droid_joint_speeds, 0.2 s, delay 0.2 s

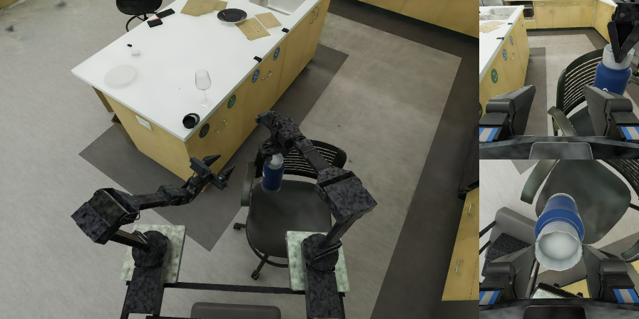R joints 23 4 10 1 75 -6, 340 -153 246, -1 2 -100, 47 -88 -2, 65. L joints -37 -7 62 0 -46 1, 316 45 259, 77 -62 -17, -63 -78 -1, 69. Camera -177 -20 1112, 51 1 -86, 2 -100 0

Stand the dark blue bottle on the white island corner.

[0.27, 0.21, -0.30, -0.02, 0.07, -0.06, 0.65, 0.03, -0.02, 0.00, 0.04, 0.02, -0.03, 0.01]
